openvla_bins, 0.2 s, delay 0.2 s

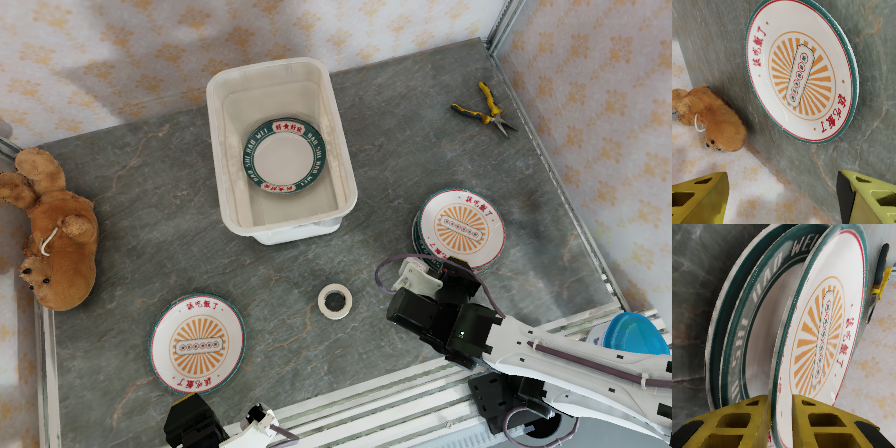R 226 83 706, 28 -52 80, 22 -78 -58, 11. L -202 279 539, -42 -36 83, 25 83 49, 56. Camera 753, 0 -30 -95

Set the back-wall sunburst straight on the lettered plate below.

125 139 120 128 129 128 81 128 128 128 128 128 128 152
